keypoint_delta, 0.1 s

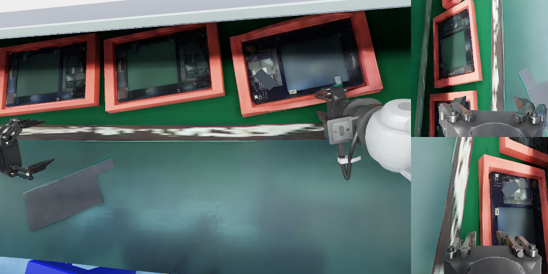R 81 800 229, -28 86 41, -11 -46 88, 40. L -519 681 146, 28 86 43, -4 45 -89, 89. Camera 853, -22 96 20, 98 22 0

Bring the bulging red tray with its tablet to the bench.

R491522509501498503501502496 L500500500500500500500500500
